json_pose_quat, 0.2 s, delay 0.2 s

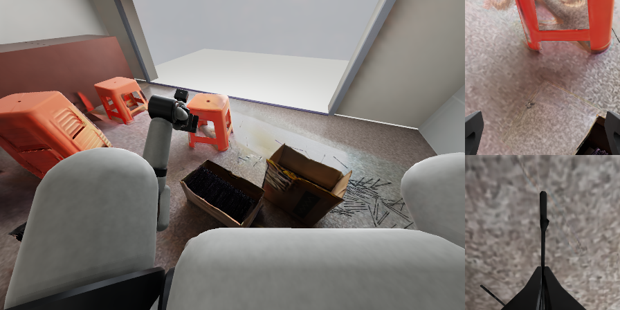R 113 -419 75, 1 2 -100, 86 -51 0, 2. L 596 273 429, 74 11 -66, -4 -98 -21, 89. Base. Camera 63 60 774, 71 1 -71, 0 -100 0
{"right": {"position": [0.113, -0.419, 0.075], "rotation": [0.004, -0.870, -0.493, -0.009], "gripper": 0.002}, "left": {"position": [0.596, 0.273, 0.429], "rotation": [0.089, -0.909, 0.060, -0.402], "gripper": 0.089}, "base": [0.000, 0.000, 0.000]}

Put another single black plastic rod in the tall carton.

{"right": {"position": [0.112, -0.417, 0.075], "rotation": [0.006, -0.870, -0.493, -0.010], "gripper": 0.000}, "left": {"rotation": [0.090, -0.909, 0.060, -0.402]}, "base": [0.000, 0.000, -0.001]}
